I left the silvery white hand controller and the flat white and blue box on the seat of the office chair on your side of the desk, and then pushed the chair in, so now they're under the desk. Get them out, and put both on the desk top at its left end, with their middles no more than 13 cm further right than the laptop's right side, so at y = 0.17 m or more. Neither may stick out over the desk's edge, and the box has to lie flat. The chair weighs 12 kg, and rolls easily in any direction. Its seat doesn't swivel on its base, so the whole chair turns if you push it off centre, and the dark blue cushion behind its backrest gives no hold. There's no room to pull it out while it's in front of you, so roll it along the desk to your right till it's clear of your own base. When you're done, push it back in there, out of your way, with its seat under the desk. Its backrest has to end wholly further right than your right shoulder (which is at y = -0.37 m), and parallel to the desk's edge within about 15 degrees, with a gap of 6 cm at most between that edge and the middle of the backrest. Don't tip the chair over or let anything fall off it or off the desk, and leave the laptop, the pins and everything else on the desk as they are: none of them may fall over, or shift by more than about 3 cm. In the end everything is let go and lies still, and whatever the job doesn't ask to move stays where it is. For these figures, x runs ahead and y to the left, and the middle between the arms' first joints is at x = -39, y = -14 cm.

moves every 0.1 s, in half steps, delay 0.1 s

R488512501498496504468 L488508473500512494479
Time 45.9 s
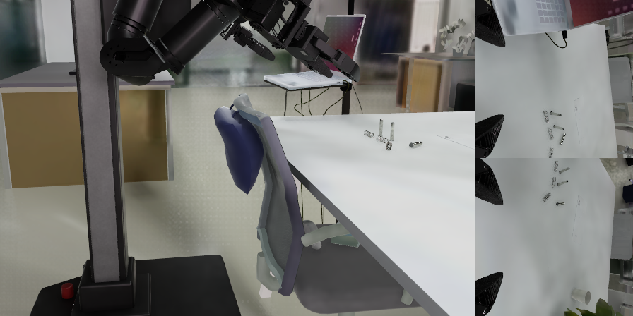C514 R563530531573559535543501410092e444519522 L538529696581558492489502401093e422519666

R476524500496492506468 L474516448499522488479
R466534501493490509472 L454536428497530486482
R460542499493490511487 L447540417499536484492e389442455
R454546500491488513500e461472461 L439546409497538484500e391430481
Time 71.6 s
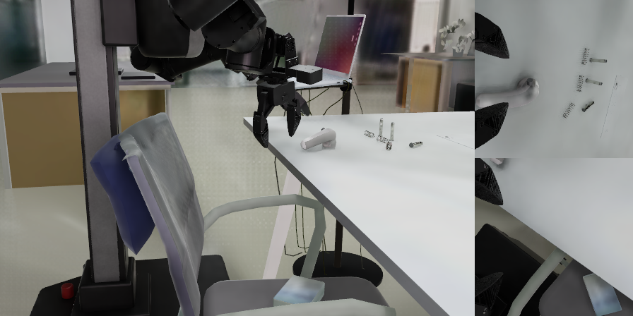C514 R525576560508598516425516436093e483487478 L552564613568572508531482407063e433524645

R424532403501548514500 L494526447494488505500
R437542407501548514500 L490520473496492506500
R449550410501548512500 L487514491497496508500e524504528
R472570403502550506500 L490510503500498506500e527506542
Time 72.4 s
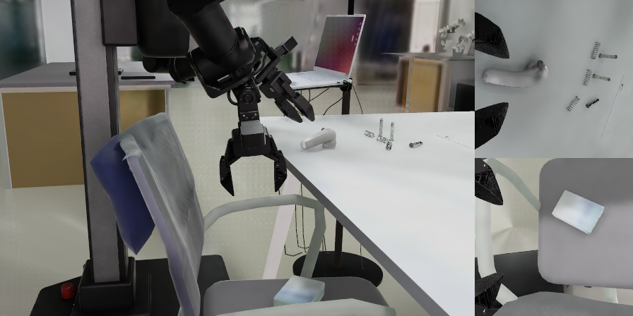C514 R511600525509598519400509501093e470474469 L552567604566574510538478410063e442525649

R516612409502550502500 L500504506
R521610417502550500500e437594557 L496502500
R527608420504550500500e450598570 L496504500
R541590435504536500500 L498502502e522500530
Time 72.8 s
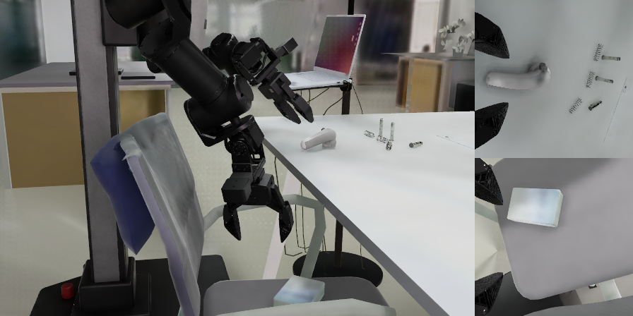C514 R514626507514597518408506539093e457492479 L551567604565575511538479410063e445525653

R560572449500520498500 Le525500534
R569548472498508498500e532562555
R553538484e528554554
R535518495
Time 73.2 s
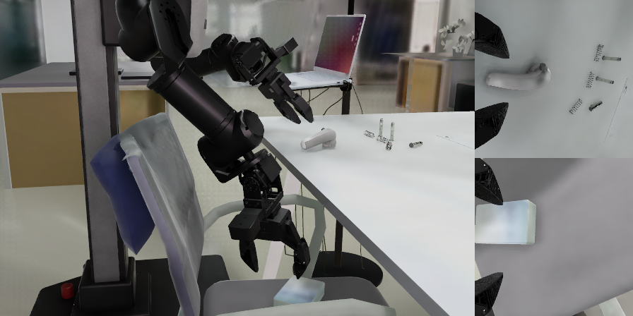C514 R523636500516597516411506546093e459504488 L551567605565575511538479410063e447525656

R517504493
hold
hold
hold
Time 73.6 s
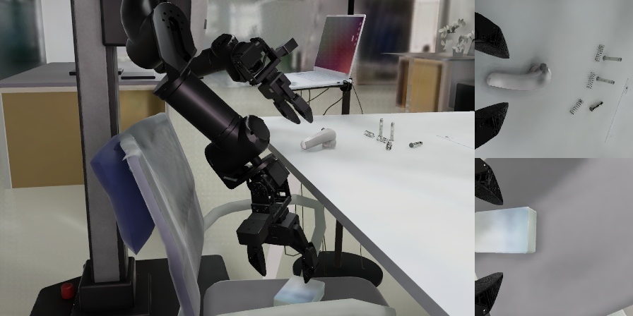C514 R526638499516597516412507547093e461507492 L551567605565575511538480410063e448525656

hold
hold
R519518508 L520520500
R541534517 L540538499500502500500
R538548521 L548546504
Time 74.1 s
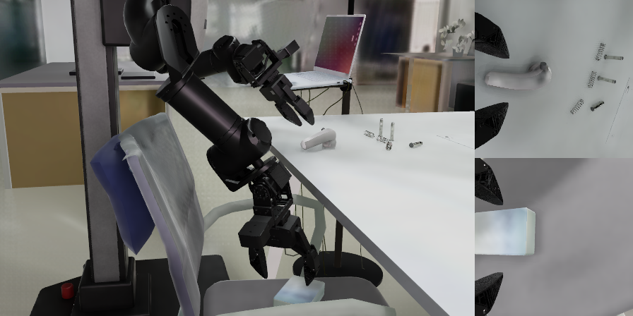C514 R530641500516597516412507547093e465510496 L555571604565575510538480410063e450525656

R527554516e551540566 L546544508
R511552507e547534562 L538538507e541496513
R509544509 L532534507e543494518
R510522499500500498460 L520518504502502498460
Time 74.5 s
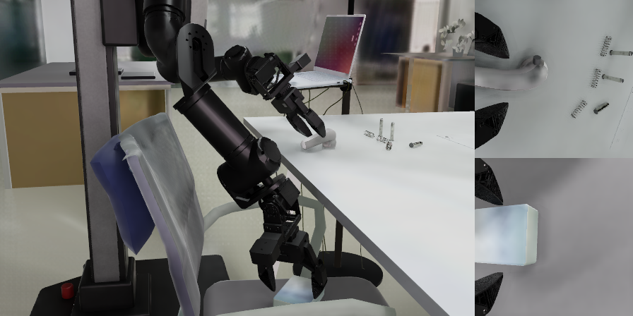C514 R533651503516597517412507547093e473516505 L562579606565575510538479410063e456525656

R504508500500500500460 L506506498500502500460
R500502498500500500460 L500498498500500500460
R498498498498500500460 L502498500500500498462
R498498498498500500460 L502498500500500498467
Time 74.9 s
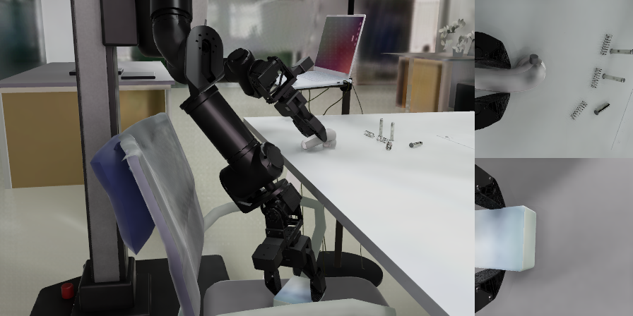C514 R534652503516597517412507547075e477516507 L563580606565575510538480410034e458524658

R498498500500500500460 L500500498500500500467
R498500498e506502504 L500500498500500500467
R484482495 L496478506
R472466496 L493456515
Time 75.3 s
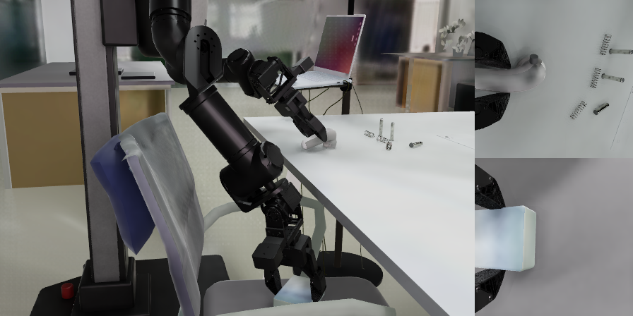C514 R534651504516597517412507547075e474516506 L563580606565575510538480410034e458524658

R458450497 L492436521
R454442498 L492432523
R448434498 L497456514e506496527
R446430496e406464470 L502482506e508496519
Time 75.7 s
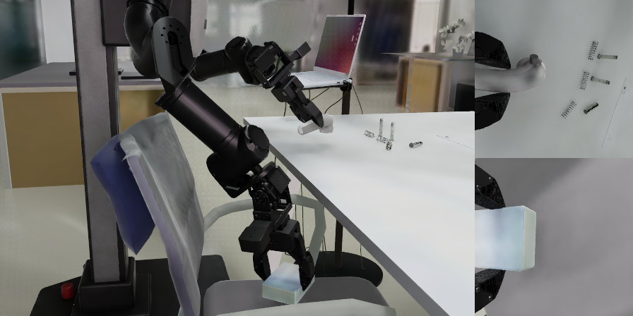C514 R526641503516597516412507547075e459512499 L561569609565575510538480410034e457524662

R450434496e417468481 L502496502
R456442496
R474468498 L502496500
R490488499 L502496500
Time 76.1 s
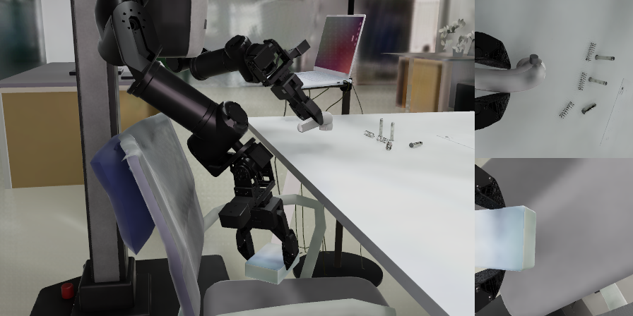C514 R517629502516597517412507547075e445506494 L561569610565575510538480410034e458524664

R500498500
hold
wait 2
R499464510498488504490 L492498525
R500430520498478506490 L484498553
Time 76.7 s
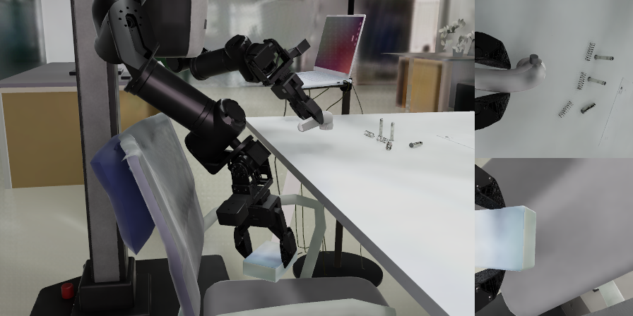C514 R517628502515597516411506546075e444504492 L561568610566575510537479410034e457523665

R507398533497468508490 L475500580
R503386534495462510490 L471500588500502500490
R507376539495458510490 L468498600
R505374539495458512490e517454459 L467496608e438474569
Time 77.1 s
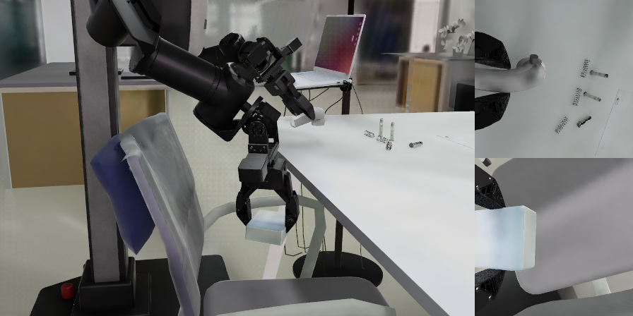C514 R517608508504599516403500524075e445495484 L556567625566575509536479409034e451521677

R512376547495456512490e535466467 L467496610e434468567
R519382558495456510490 L465498607500500502490
R532402573500452502490 L467498612
R539424586506450497490 L469498612
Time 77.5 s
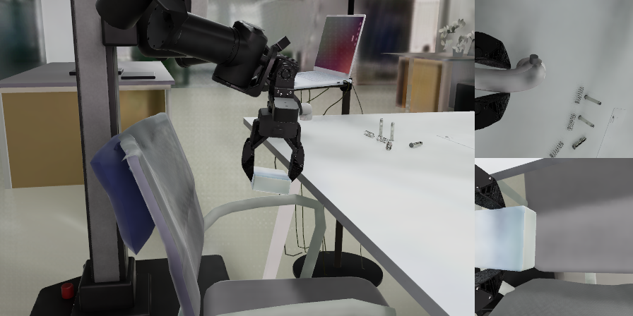C514 R520582520490599512401492489075e456488476 L549566648565575507535478409034e439512694

R542450594510452495490 L469500612504502500490e445438564
R552466603513452491490e586504501 L469502612e447434560
R555480611515450489490e589520515 L472502616
R559486611513450489490 L475504614
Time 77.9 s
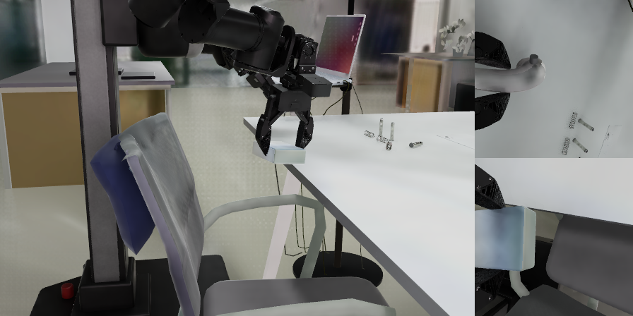C514 R528574540490598517411499455075e470490477 L543566668566575507534478409034e430499707

R563490616515452491490 L477508614502500500490
R567492618515452491490 L476512618
R569494616509464493490e593542570 L478512621504500502490
R569494618506474495490e598534578 L480512619e472450518
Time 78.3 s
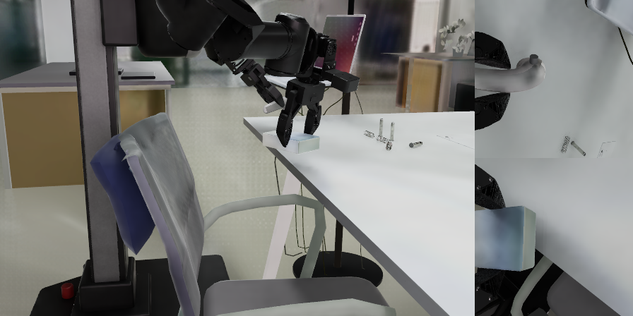C514 R538573560488597522428507431075e484498487 L540567687566575506533478408034e425486715

R568496620502478496490 L480512619504500500490e471464508
R569500618498484498490 L480512619
R566500620498486500490 L481512611502500502490
R565500614498486500490e594488604 L484510601
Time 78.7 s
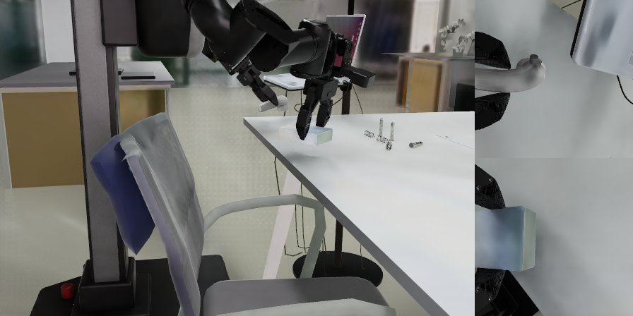C514 R552573586486597521439508421075e503504508 L537569710566575505531478408034e421478718

R558504595496488498490e585474587 L487516585e494496500
R552508579496490498490 L490522569e498506498
R532528551498494500490 L496534548
R518548530 L501542532
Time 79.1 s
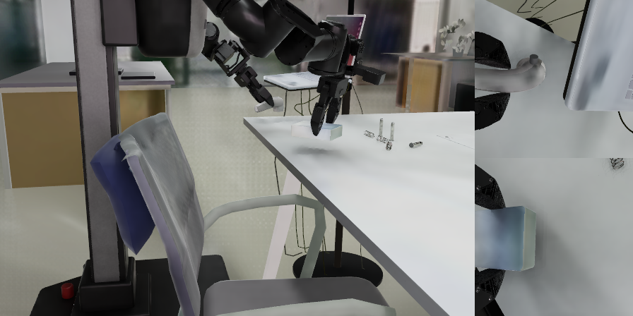C514 R561576603485597519445508417075e516502523 L535573723566575505532479408034e421477719

R505554506e515490517 L501544516
R500546502e513488509 L501536512
R504524496498498498519 L501520508502500500528
R502508496498498500519 L500508506502500500528
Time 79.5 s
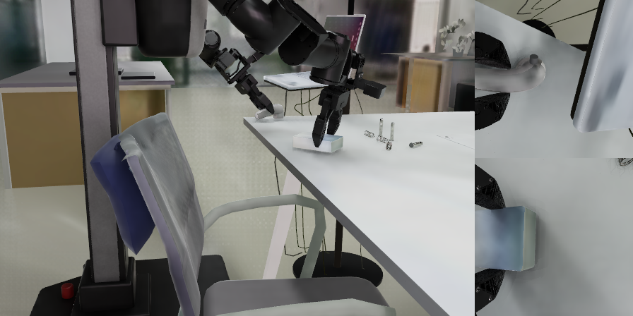C514 R562585604485597518445507417076e518501527 L536580725566575506532479407035e424479718

R502500500500500500517 L500502504500500500526
R500500502500500500509 L498504504500500500513
L496504504
L496504504
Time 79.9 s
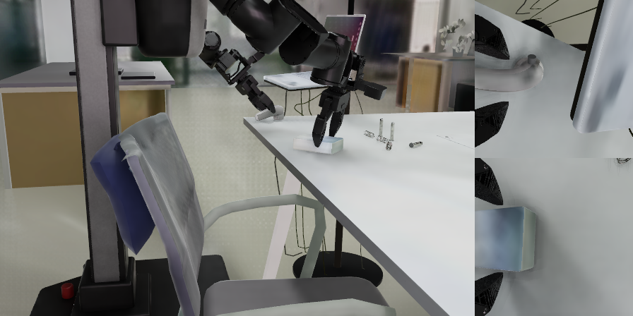C514 R562585603485597518445507417093e518501528 L536580725566575506531479407061e424480718

L496504504
L496504502
hold
hold
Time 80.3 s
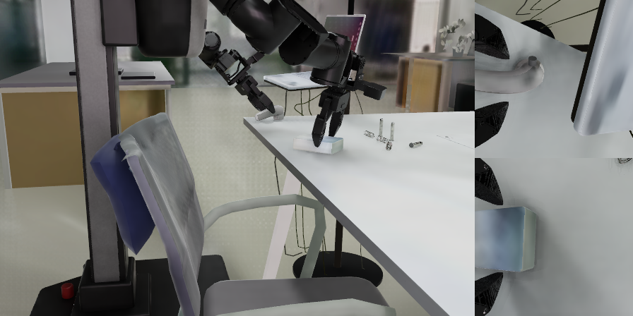C514 R562585604485597518445507417093e518501527 L536580725566575506532479407061e423479718

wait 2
R506468495 L480476498
R511438489 L460454497
R511414469500496496460 L447432488500500500531
R500410450500492496460 L441424481500500500531
R477430418498486494460e496456403 L477442440506504498525
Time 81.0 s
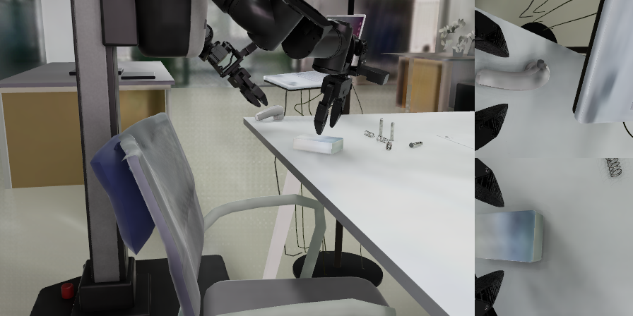C514 R562573600485597517447507415080e519498521 L527571724566575505532479408074e416474717

R459450394497480492465e485446384 L514462405514508497510
R448462379493476491480 L537476369512514495500e510532495
R443462383495474494489 L540482361510514495500e524542498
R441462383497474494500 L543482363510512495500
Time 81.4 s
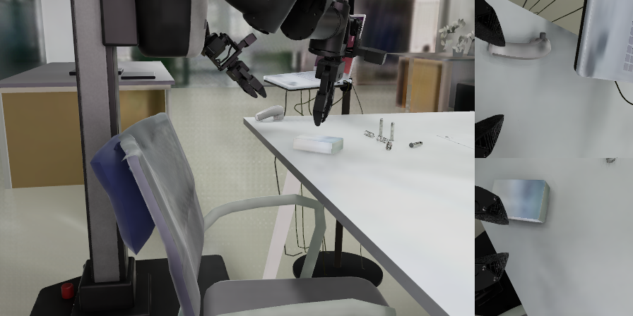C514 R554562579488598513460507409039e515488500 L529565706567574510527488405092e413475715

R444462381497476494500e448424399 L544484361510514495500
R444460381495478494500e443414407 L542488361510514495500
R446460379493476491500 L540492359510514497500e549598462
R445460383495476492500 L540496357508520499500e548602450
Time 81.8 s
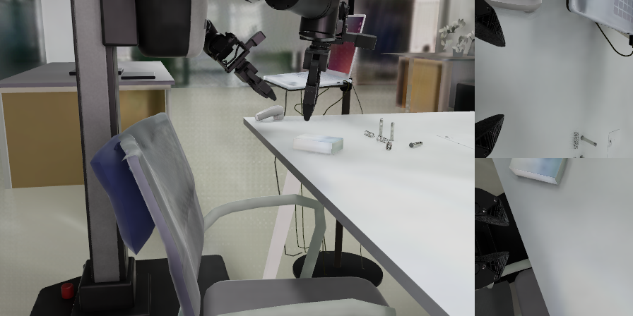C514 R543555556490599508477506403038e503474481 L536563682569571512520498402092e422486714

R445460383495476494500 L544496357504526498500
R444462381495476494500 L541500363502536500500
R444462381495478492500 L537508365500544502500
R435466382493478491500 L537514371500546504500
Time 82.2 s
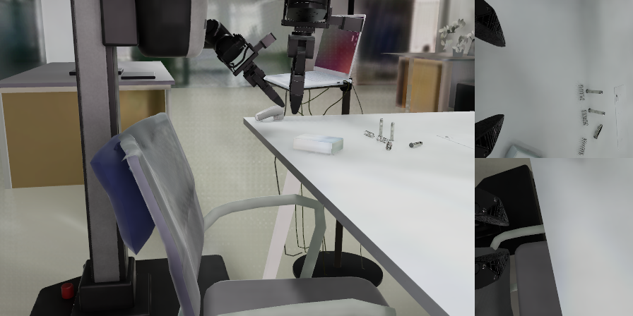C514 R530546530495600505497505400038e485452468 L543565650569572496494501400092e436503704

R429468386493476493500 L534518374502544506500e578550452
R417472393494478496500 L534518378502542504500e581546446
R414474395495482494500 L534516376500542504500
R404480404496490496500e383396531 L529516396500536504500
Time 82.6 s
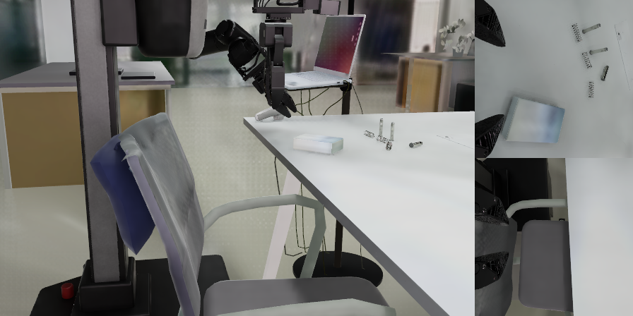C514 R514541508500600501514501401038e464431468 L549569625562575476463500407092e451511697

R397484409e382410542 L527514410502532504500
R386488416 L520514431502526502500
R384492424 L517508443500520500500e543508469
R383498434 L508504473502510500500e520506480
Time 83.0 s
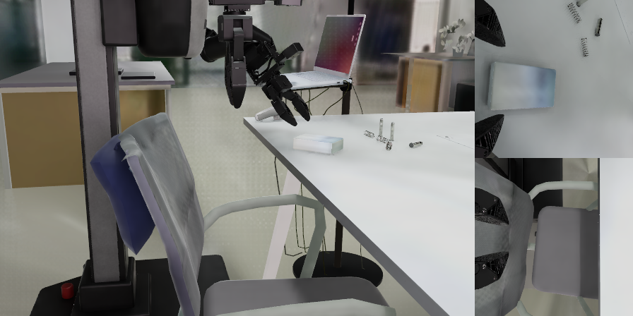C514 R496538493501600500516500401038e443418475 L552572612555576466448500415092e462513691

R383500438 L503500488
R378502442e396474588 L504498500
R378502442e418468594
R374502443 L504498502
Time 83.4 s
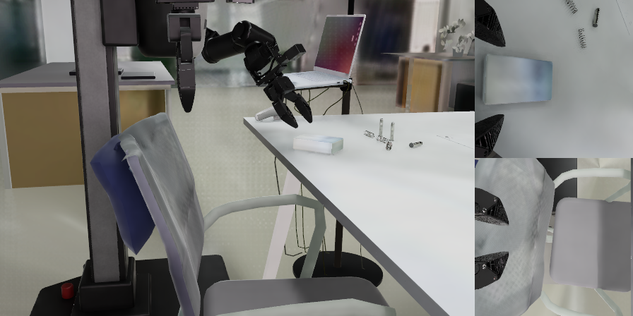C514 R474538480502600500517500401038e420413491 L553572609554576465445500416092e464514689

R376502446
R390502449
R403502454
R425502464e505478518
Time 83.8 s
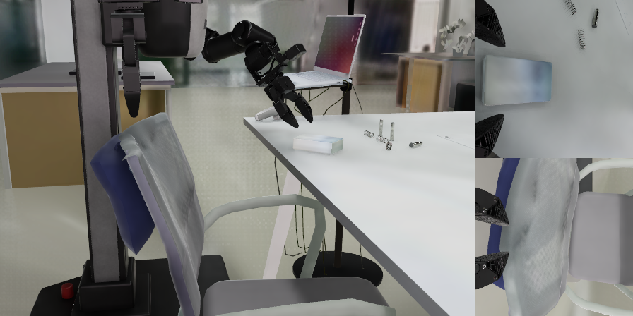C514 R452539469501600501516500401038e412408505 L553572609554576465445500416092e465514689

R438500471e513478507
R459500483
R483500493
R496498496
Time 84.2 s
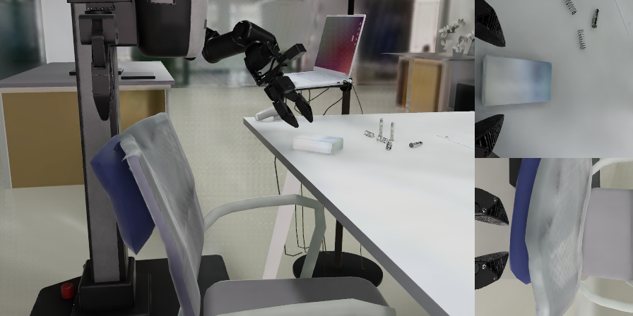C514 R443539465501600501515501401038e412406507 L553572609554576465445500416092e465514689

R498498496
R498498496
R498498496
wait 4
R498520500 L517520487
R498542500 L534540475500502500500
R504554504 L535548469
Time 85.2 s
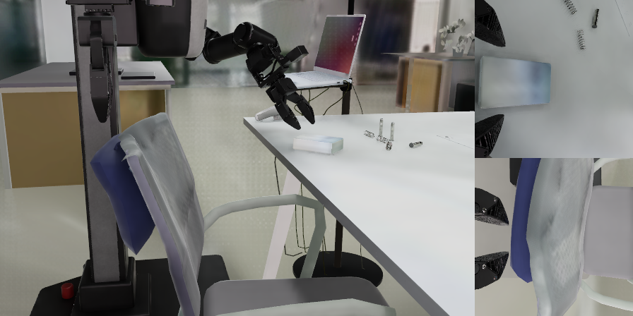C514 R442542464500600500515500401038e413407504 L557576607554576465445501416092e467514687

R508552505e512526457 L532548473
R508542505e515518463 L528542478
R502534506 L524536480
R502520502 L513520487500500502460
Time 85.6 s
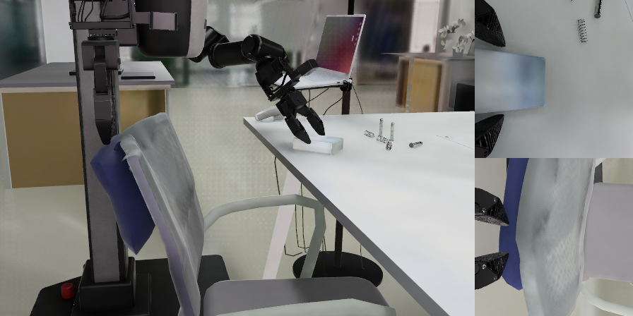C514 R443550464500600500515500401038e414411499 L562583604554576465445501417092e471515682

R504508502 L503508492498500502460
L500500496498500500460
L498502500500500500460
L498502502500500500460
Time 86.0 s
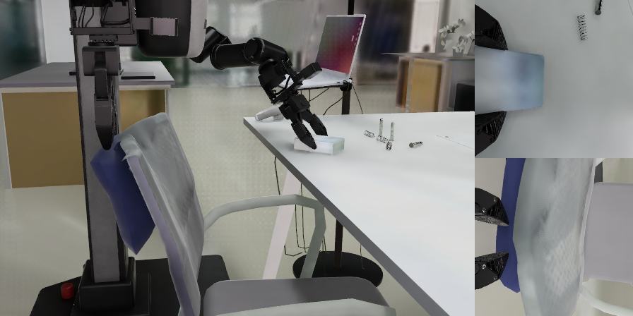C514 R443552464500600500515500401038e414413497 L563585602554576464445500416074e472515680

L498502502500500500460
L493480509
L491458515
L494436520
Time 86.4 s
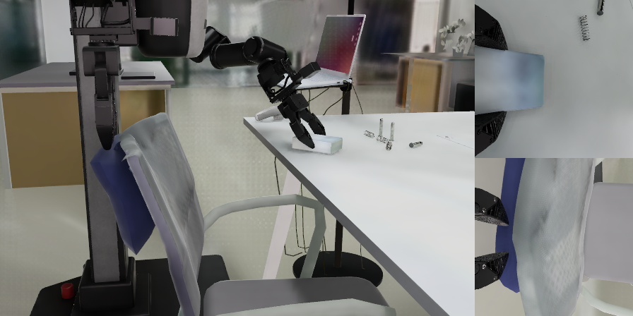C514 R444552464500600500515500401038e414413497 L561582604553577465445500417074e472515682

L496426520
L499454512e490502503
L504480502e493506493
L498496494
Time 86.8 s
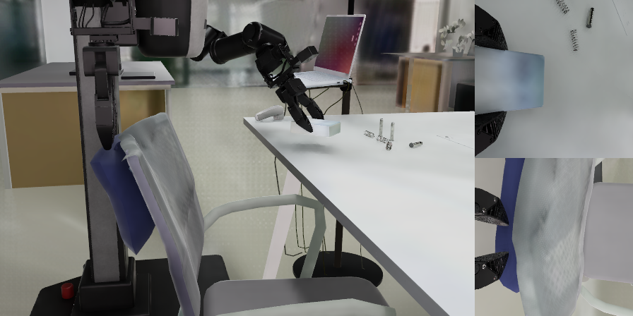C514 R444552464500600500515500401038e414413497 L561574607554577465445501416074e471514684

L500494494
L502492494
L502492494
L500496496
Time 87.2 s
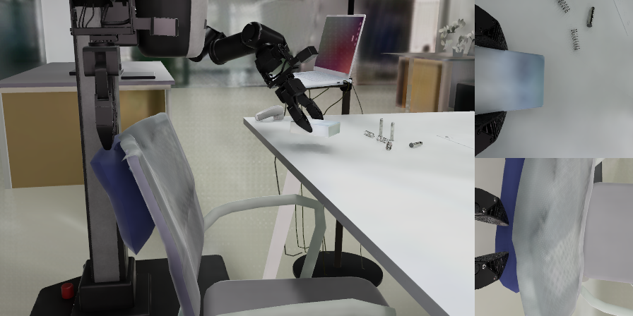C514 R444552464500600500515500401038e414413497 L561574607554577465445500416074e470515684

hold
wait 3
R512504503 L491498533500492500490
R526506502 L481496565500484500490
R548504504 L472498598502476500490
